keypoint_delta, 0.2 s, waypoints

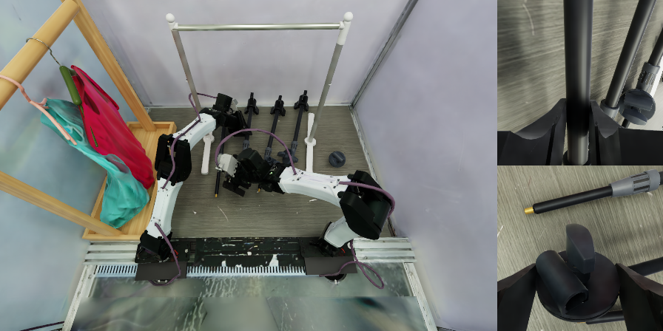R -60 737 357, -67 66 33, 29 -18 94, 75. L -13 777 614, 61 70 36, 76 -65 -1, 21. Camera 849, -1 87 49, 100 1 0

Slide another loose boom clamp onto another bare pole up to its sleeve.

R498500501508487538484502462 L500500500484514501515487500
